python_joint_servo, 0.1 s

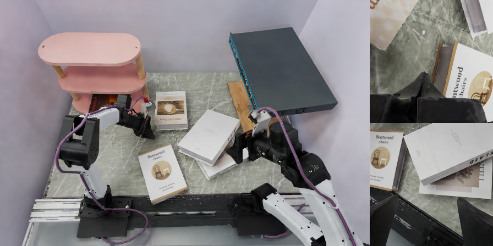R joints 26 36 58 -58 -10 9, 151 -194 273, 65 51 -56, 48 -85 -22, 80. L joints -10 105 60 -29 50 25, 301 131 66, 5 -79 -61, -69 -47 55, 0. Camera -179 8 966, 52 -2 -85, -2 -100 2
right.servo_j([0.456, 0.624, 1.017, -1.008, -0.166, 0.149])
right.gripper.move(0.080)
left.servo_j([-0.173, 1.825, 1.043, -0.509, 0.875, 0.435])
left.gripper.move(0.000)

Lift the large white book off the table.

left.servo_j([-0.246, 1.855, 1.149, -0.632, 0.831, 0.523])
